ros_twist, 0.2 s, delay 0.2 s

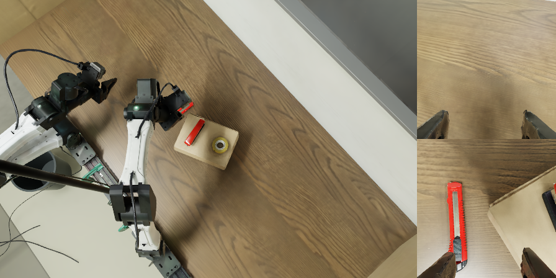R 349 48 170, 50 -5 -86, -4 -100 3, 40. L 246 293 193, 86 18 -47, 21 -98 0, 44. Camera 215 -277 1225, 15 17 -97, 77 -64 0

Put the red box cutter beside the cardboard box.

right_twist: {linear: {x: -0.043, y: -0.086, z: 0.007}, angular: {x: -0.02, y: -0.15, z: 0.00}}
right_gripper: {position: 0.041}
left_twist: {linear: {x: 0.000, y: 0.000, z: 0.000}, angular: {x: 0.00, y: 0.00, z: 0.00}}
left_gripper: {position: 0.044}
